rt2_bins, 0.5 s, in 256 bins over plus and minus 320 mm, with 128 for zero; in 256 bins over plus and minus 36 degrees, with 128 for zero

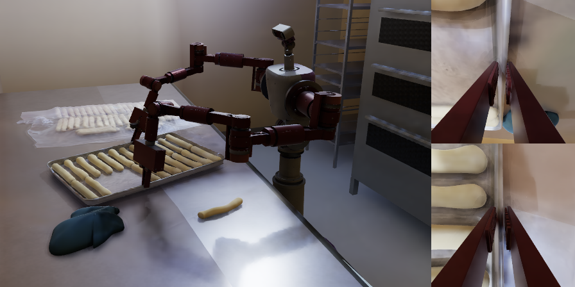R 726 -233 40, 43 18 -88, 44 -90 3, 10. L 701 264 38, 16 9 -98, -44 90 1, 9. Base. Camera 765 1853 777, -20 -92 -34, -98 21 0

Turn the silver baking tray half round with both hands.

0 131 126 128 128 127 142 255 117 124 128 128 127 142 255 128 128 128
